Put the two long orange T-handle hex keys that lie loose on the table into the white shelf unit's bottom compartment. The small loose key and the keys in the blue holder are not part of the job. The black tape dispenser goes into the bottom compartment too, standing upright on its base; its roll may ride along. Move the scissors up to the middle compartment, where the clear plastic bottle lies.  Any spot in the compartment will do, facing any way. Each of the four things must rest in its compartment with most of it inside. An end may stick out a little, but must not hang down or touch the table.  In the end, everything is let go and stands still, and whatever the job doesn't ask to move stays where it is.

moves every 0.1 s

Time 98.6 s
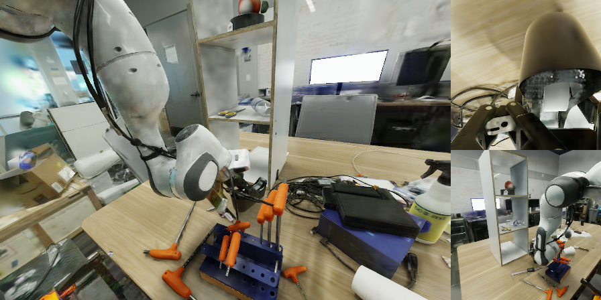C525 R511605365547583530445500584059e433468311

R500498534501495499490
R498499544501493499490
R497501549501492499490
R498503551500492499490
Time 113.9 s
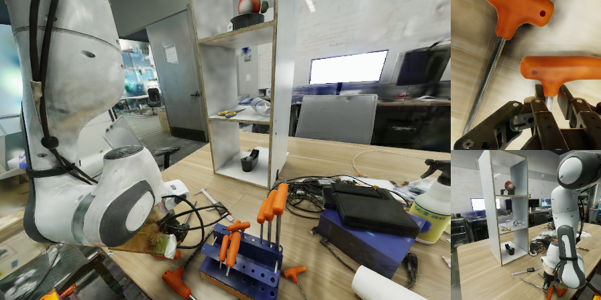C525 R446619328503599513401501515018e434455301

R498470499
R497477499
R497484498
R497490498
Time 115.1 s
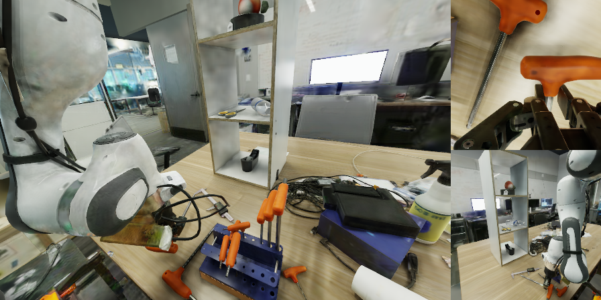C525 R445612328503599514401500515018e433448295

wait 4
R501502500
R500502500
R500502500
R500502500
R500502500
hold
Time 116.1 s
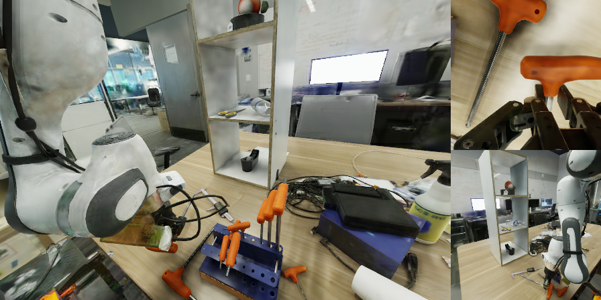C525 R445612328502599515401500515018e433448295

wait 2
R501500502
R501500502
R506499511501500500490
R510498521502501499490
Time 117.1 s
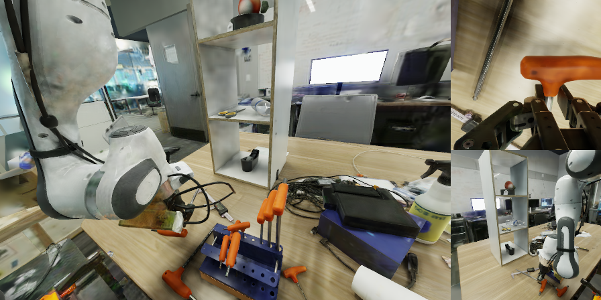C525 R451610341505598520401502517018e434449296

R524500543501505499490
R525501542501506499490
R526502541501506499490
R527503541500506499490
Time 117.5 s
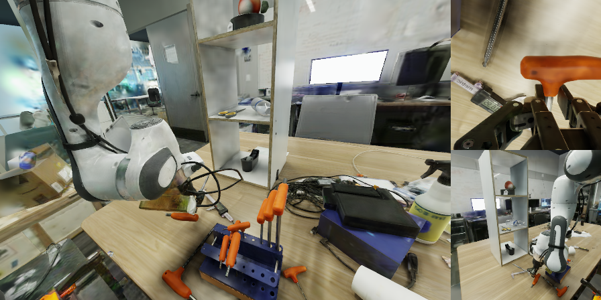C525 R458609353508597523402504520018e436451297

R526504541500506500490
R527504542501506500490
R528505542501506500490
R528506542501506500490
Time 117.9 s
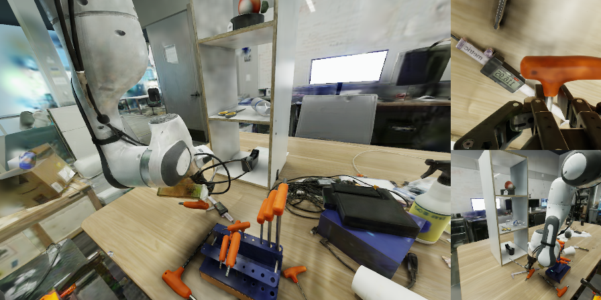C525 R466608366511596526403505523018e438454299

R527506542501506500490
R526507544501506501490
R526507544501506501490
R526507544501506501490
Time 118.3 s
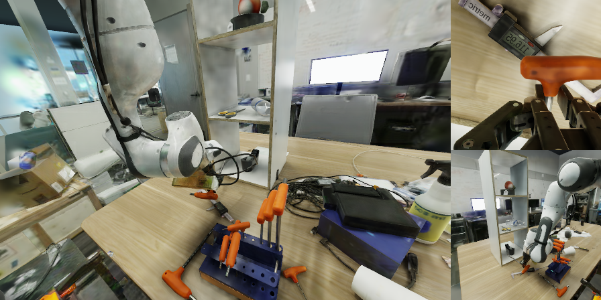C525 R474609378513595528404505527018e441459301

R526507545501506501490
R525508545501506502490
R524508546501506502490
R524508547502506502490
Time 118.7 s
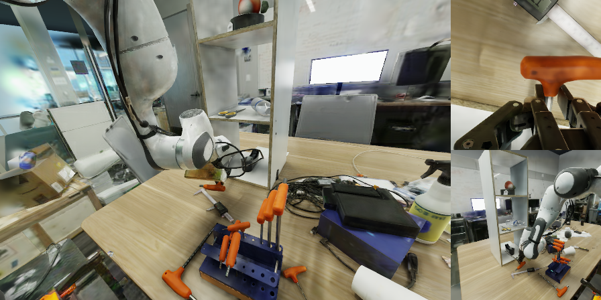C525 R482609390514594530405505531018e444466304

R524508547502506502490
R523509547502506502490
R523509548502506502490
R523509548502506502490
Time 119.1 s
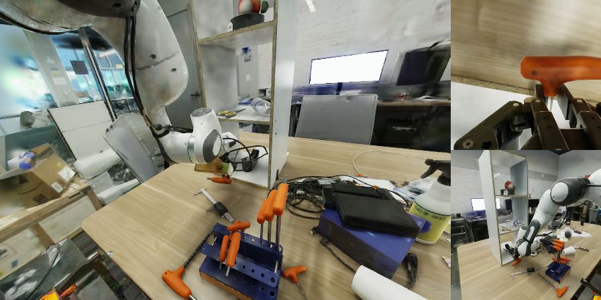C525 R489610403516593533406504535018e446473308

R523509549502506503490
R522510549502506503490
R521510546502505503490
R515509534502504503490
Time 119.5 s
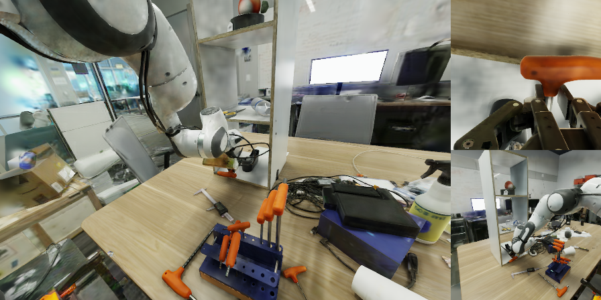C525 R495610415517592535408503538018e448482311

R510513527501504503490
R508516521501503503490
R505519517500503503490
R503520514500502502490
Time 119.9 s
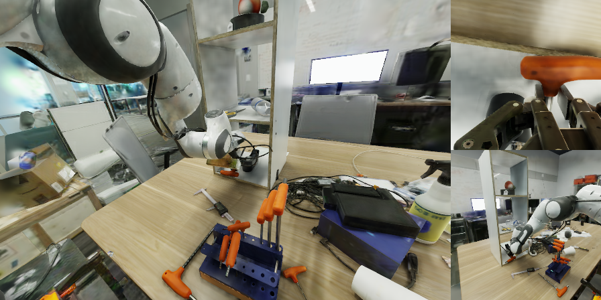C525 R498614421517591537408502540018e449490312

R501517510499502502490
R500515508499502502490
R498514507499502502490
R497517505498501503490
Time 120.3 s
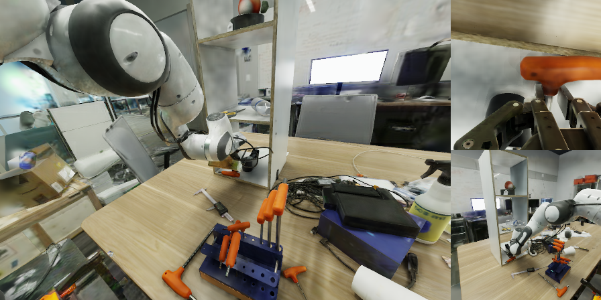C525 R499616423518591538408502540018e449494313

R496519503498501503490
R495521502498501503490
R495523502498501503490
R495523501497501503490
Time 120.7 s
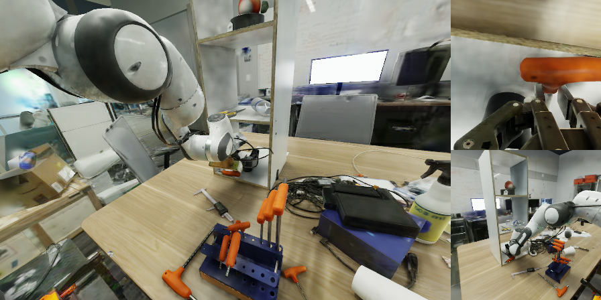C525 R500616424518591538408501540018e449496313

R494522499497501503490
R493522497497501503490
R493522496497501503490
R492522495496501503490
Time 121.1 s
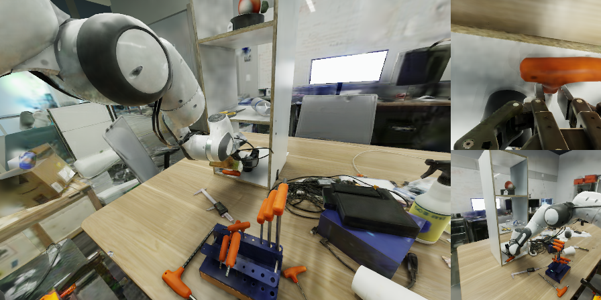C525 R500616425518590539408501540018e450497313

R492522495496501503490
R492522495496501503490
R492522495496501503490
R492522495496501503490
R493513497496501503490
R495504499496501503490
R495502499496501503490
R495499500497501503490
R495499500497501503514
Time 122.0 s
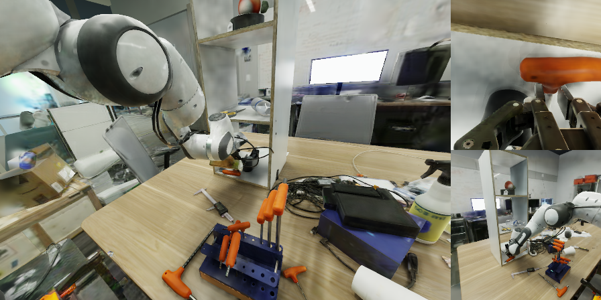C525 R501616425518591538409501540018e449497313

R495499500497501503514
R495500500498501503514
R494501499497501503507
R493502498497500503500
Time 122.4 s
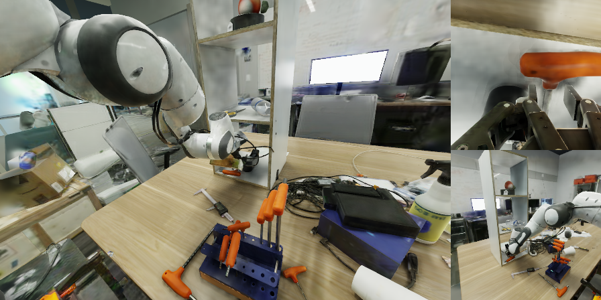C525 R501616426518591538409501541032e449497313

R493503497497500503500
R494502498498500502500
R496501499
R498500499
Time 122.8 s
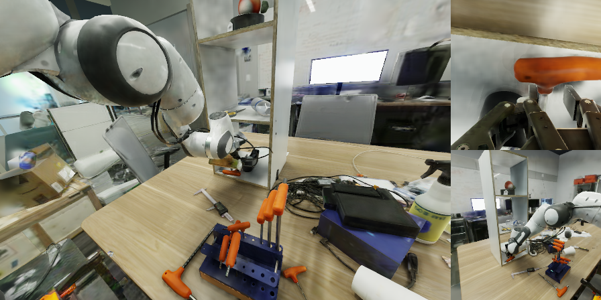C525 R499616425516592536409500541031e449497313

hold
hold
R501490498501500499500
R501481497503500498500
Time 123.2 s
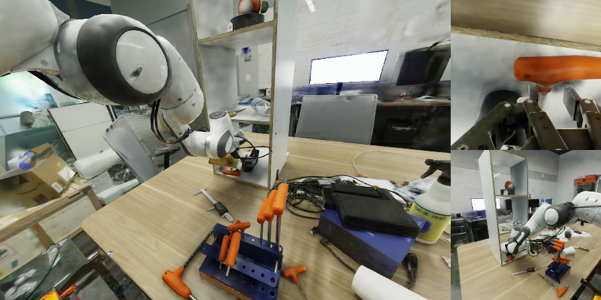C525 R499615426516592536409500541031e449496313

R499474493505500497500
R497470488506500497500
R491477472504501498500
R486485458501501499500
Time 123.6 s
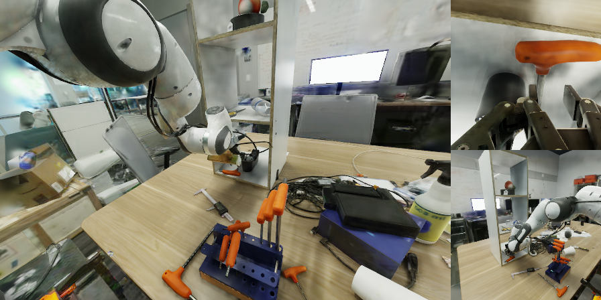C525 R499609425518590540409500541031e448489312

R483491449
R480494444499502501500
R479494442499502502500
R478493442499503502500
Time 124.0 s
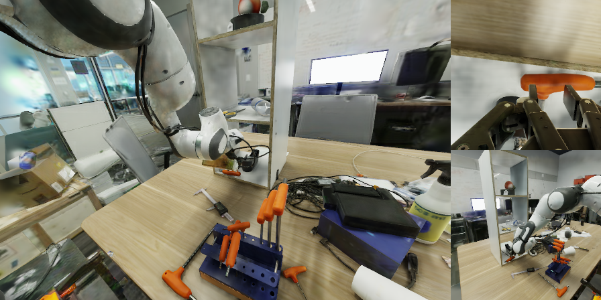C525 R494609411517591538409501541031e448479309

R478492443499503502500
R478492443499503502500
R478492444499503502500
R478492445499503502510
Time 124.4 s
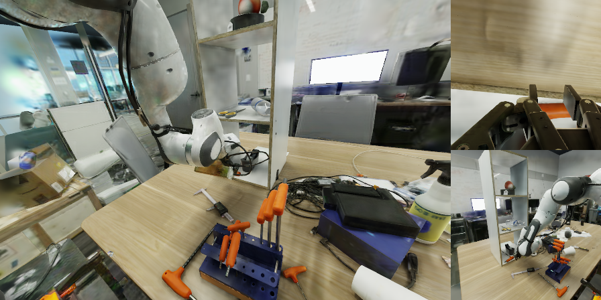C525 R490609399517592535409501541031e446471306

R478492446499503502510
R477492447499503503508
R477492448499503503500
R478492448499504502500
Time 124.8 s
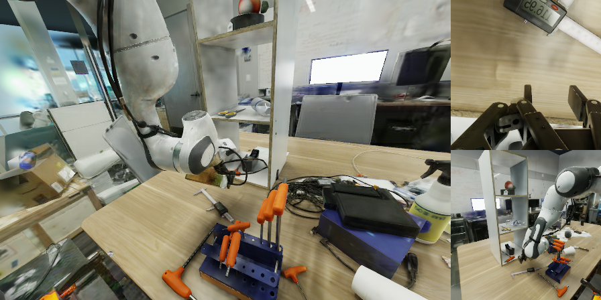C525 R484609382515594530410500543042e445463302

R478492450499504502500
R477492450499503502500
R477492451499503502500
R477492452499503502500
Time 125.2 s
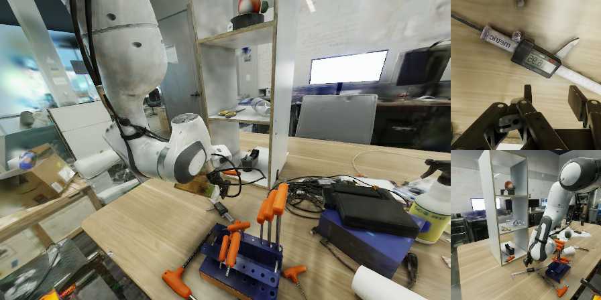C525 R479610367513596525410500544042e443457299

R478492452500504502500
R478492453500504502500
R478492453500504502500
R479492454499503502500
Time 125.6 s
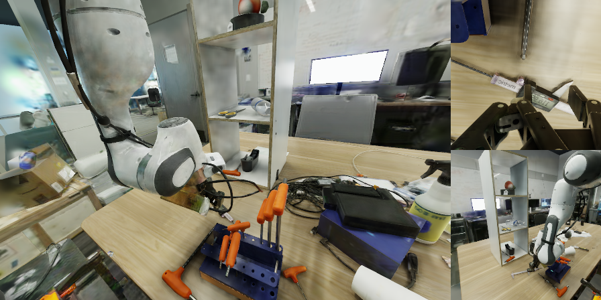C525 R473610353511597521411500546042e442453296

R479492454499503502500
R479492455499503502500
R479492456499503502500
R480493456499503502500
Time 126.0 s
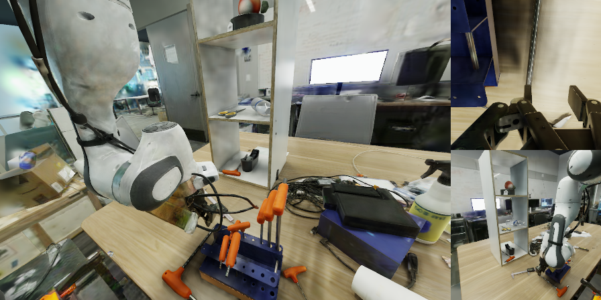C525 R467611339509598516412500547042e441450293

R480493457499503501500
R480493457499503501500
R480493458500503501500
R482493462500502501500
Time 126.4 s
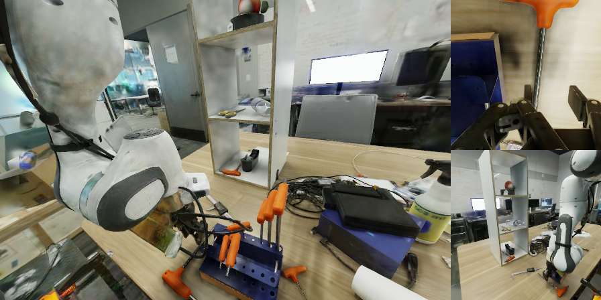C525 R462612325507599511413500550042e440447291

R486492472
R489492477501502500500
R491492482
R493493485502501500500
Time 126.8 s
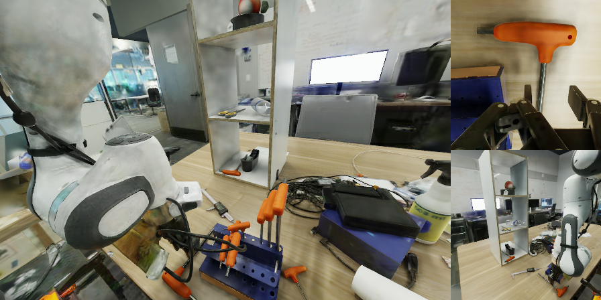C525 R458612316505600508414501551042e440446289

R494493488
R495493491502500500500
R497493495
R498492496
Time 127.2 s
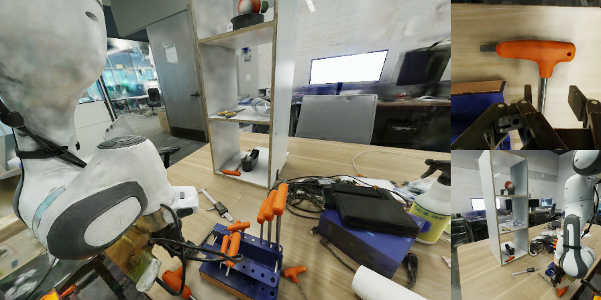C525 R456612312504600506414500552042e440446289

R498493496
R498493495503500499500
R498493495
R499493498
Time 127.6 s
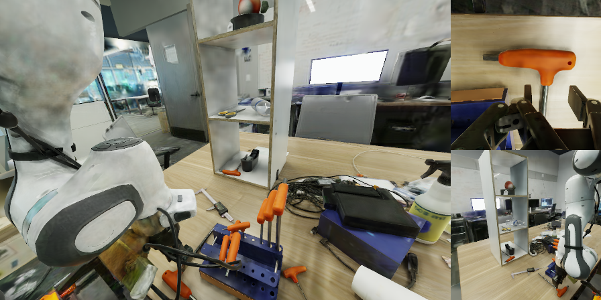C525 R455612309504600505415501552042e440446289

R500493501503500499500
R500492503503500499500
R501492504503500499500
R501493504503500499500
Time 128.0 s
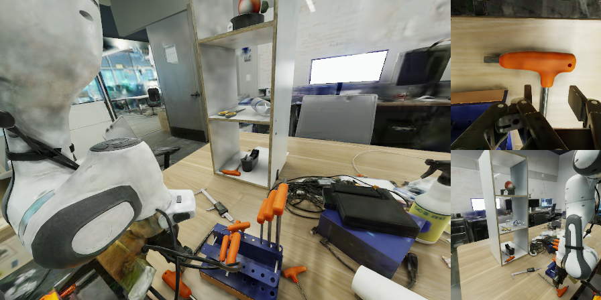C525 R455612309504600505415501552042e440445288

R501493503503500499500
R500494503503500499500
R500495502
R499497501
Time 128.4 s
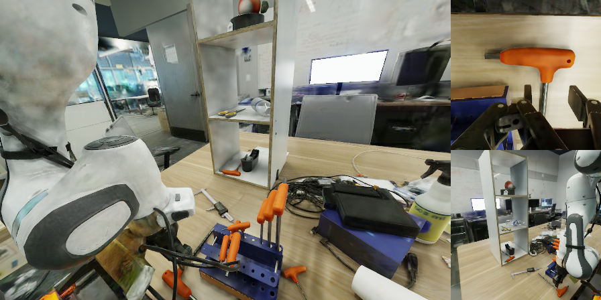C525 R455611309505600508415500552042e439445287

hold
hold
R499501502
R499502502
R499502502
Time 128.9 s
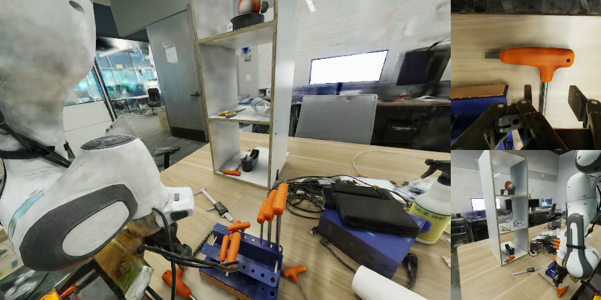C525 R455610309505600508415500552042e439444287

R499502501
R500502501
hold
hold
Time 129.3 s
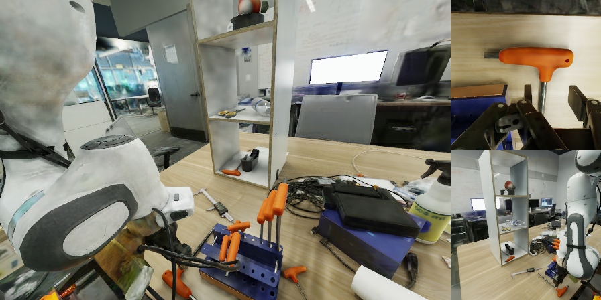C525 R455610310505600508415500552042e439444287

hold
hold
hold
hold
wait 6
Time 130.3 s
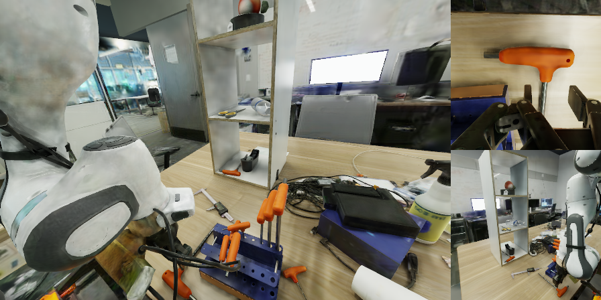C525 R455611310505600508415500552042e440445288

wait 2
R500508502
R500518503
R500525504
R500530503
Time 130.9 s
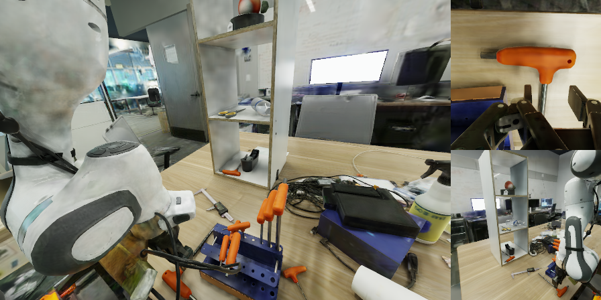C525 R455614310505600509414500552042e442448291

R500529502
R500528502
R500519502
R501512502
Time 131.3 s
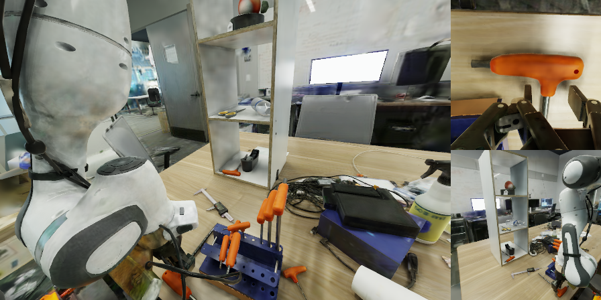C525 R455621311504600509414499551042e445456296

R501505501
R501501501
hold
hold
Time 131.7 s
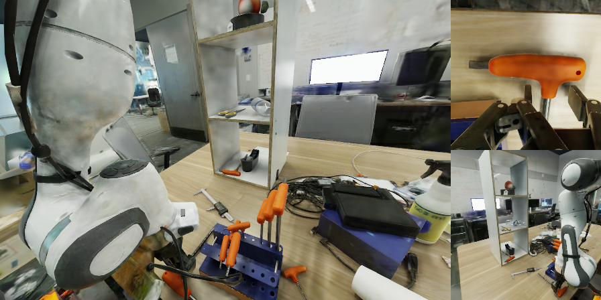C525 R455622311504600509414499551042e446457297

R501499500500501499460
R501499500500501499460
R500499500499501499460
R500500499499500500470
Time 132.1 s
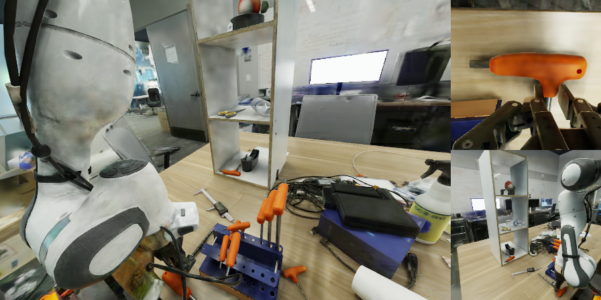C525 R455622311505600509415500552019e445457297

R499500499499500500480
R500500499499500500481
R500500499499500500481
hold
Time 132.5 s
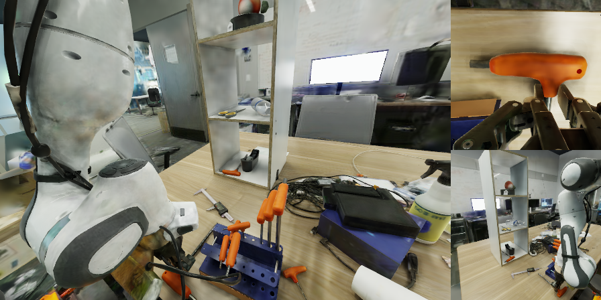C525 R455622311505599509415500552019e445457297

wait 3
R500489499
R500479499
R500471498
R500465498
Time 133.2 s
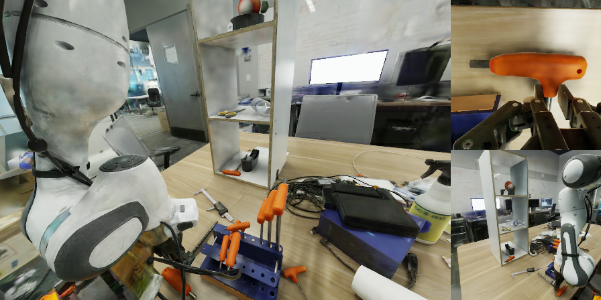C525 R455620312505600508415500552019e444454296

R500470496
R499477495
R499485494
R499490494
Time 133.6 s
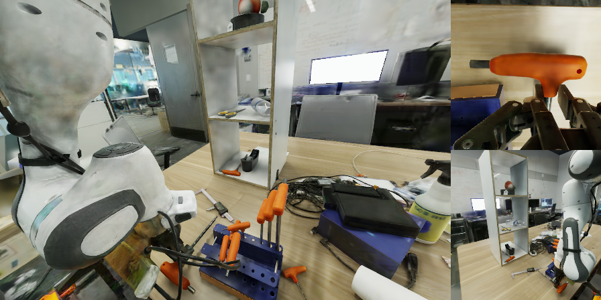C525 R455615312505600508415500552019e441449292

R499493495
R500494496
R501495498
R501497499
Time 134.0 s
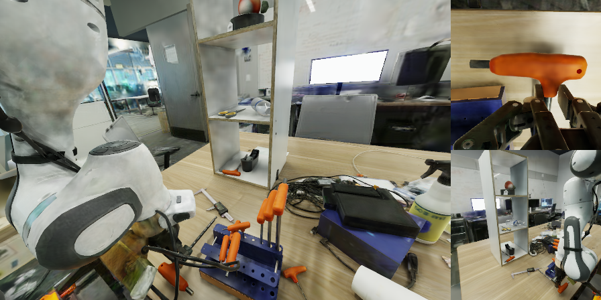C525 R455613311505600508415500553019e440447290

hold
hold
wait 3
R498497510501500500490
R496493519502501500490
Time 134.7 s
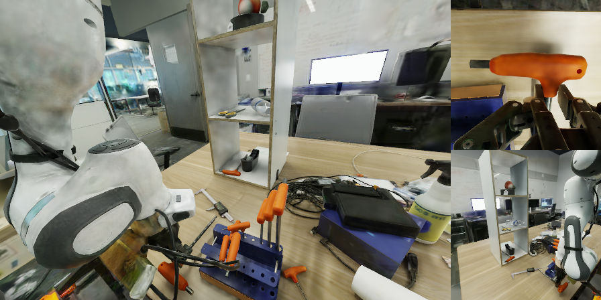C525 R455612311505600508415500552019e440446290

R497488533503502500490
R497485545504504500490
R498484552504505500490
R502486554504505499490
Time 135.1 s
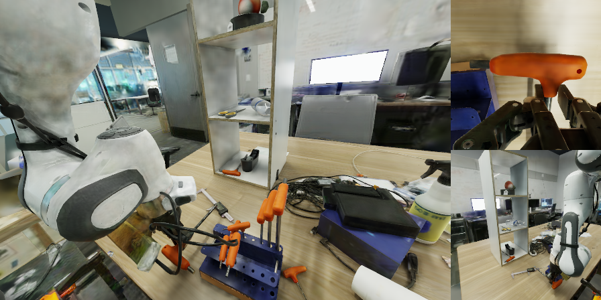C525 R455609320505599511416499554019e437444288

R506490554504505499490
R509493553504505499490
R514497551503505499490
R517500550503505499490
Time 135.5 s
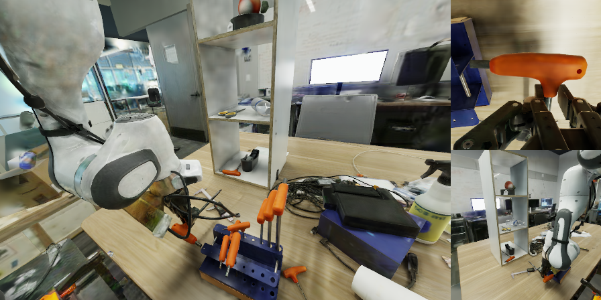C525 R459604336508599515417498556019e435443288

R519504550503504499490
R522508549503504499490
R524513548503504499490
R525516547503504499490
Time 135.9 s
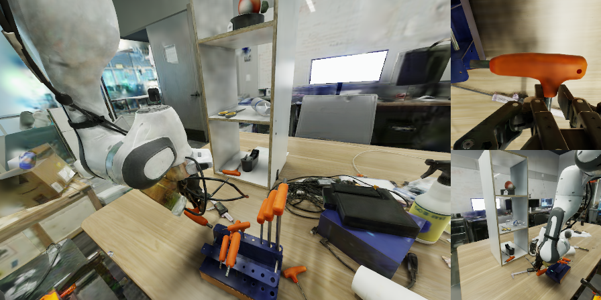C525 R466603348510598518418497557019e435445290

R527518547503503499490
R529519546503503499490
R531520545502503499490
R532520545502503499490
